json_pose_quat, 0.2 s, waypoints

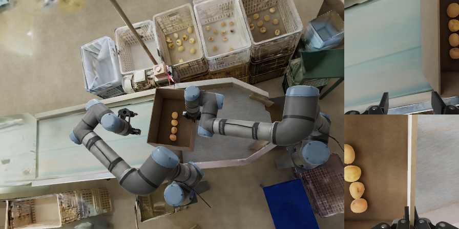R 377 152 196, -18 21 -96, -41 -90 -12, 6. L 389 487 345, 4 8 -100, -45 -89 -9, 61. Camera -1 -4 1607, 30 18 -94, -27 -93 -27
{"right": {"position": [0.377, 0.152, 0.196], "rotation": [0.085, -0.969, 0.202, 0.112], "gripper": 0.006}, "left": {"position": [0.389, 0.487, 0.345], "rotation": [0.044, -0.972, 0.231, -0.010], "gripper": 0.061}}

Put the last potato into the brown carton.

{"right": {"position": [0.362, 0.026, 0.198], "rotation": [0.091, -0.973, 0.180, 0.115], "gripper": 0.000}, "left": {"position": [0.395, 0.499, 0.360], "rotation": [0.043, -0.972, 0.231, -0.008], "gripper": 0.060}}
